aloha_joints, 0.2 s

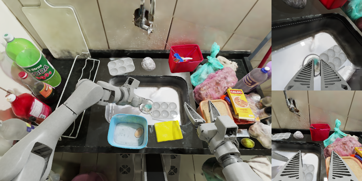R joints -115 -25 -3 -160 42 -56 -38, 465 -170 138, 89 8 -44, 9 -100 0, 95. L joints 38 45 57 -88 -80 58 -2, 557 48 -44, 23 -54 -81, -54 -76 36, 19. Camera 242 97 735, 44 1 -90, 1 -100 -1
[0.663, 0.779, 0.994, -1.529, -1.392, 1.017, -0.031, 0.16, -2.012, -0.432, -0.045, -2.798, 0.740, -0.982, -0.657, 0.79]

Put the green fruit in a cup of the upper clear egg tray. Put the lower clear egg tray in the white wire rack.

[0.679, 0.768, 1.009, -1.542, -1.374, 0.998, -0.039, 0.17, -2.297, -0.436, 0.134, -2.902, 0.742, -0.886, -0.581, 0.80]
